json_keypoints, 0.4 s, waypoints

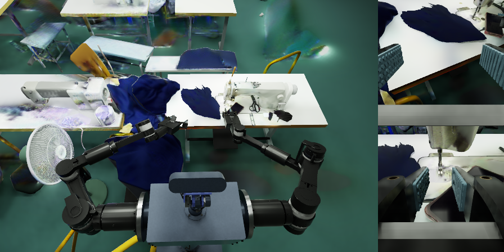R 758 -293 73, 93 -2 -38, -2 -100 1, 28. L 610 47 180, 72 -42 -55, -45 -89 9, 84. Camera -136 38 1234, 55 -3 -84, -3 -100 2
{"right": {"points": [647.0, -290.5, 118.3, 758.5, -268.7, 72.9, 757.6, -317.0, 73.2]}, "left": {"points": [522.8, 97.8, 245.7, 586.3, 1.0, 184.6, 633.1, 93.9, 175.3]}}

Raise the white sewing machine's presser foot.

{"right": {"points": [658.9, -290.5, 114.9, 770.0, -267.3, 68.9, 769.3, -316.4, 68.7]}, "left": {"points": [527.8, 86.0, 235.4, 590.6, -12.5, 176.5, 640.0, 79.1, 168.3]}}
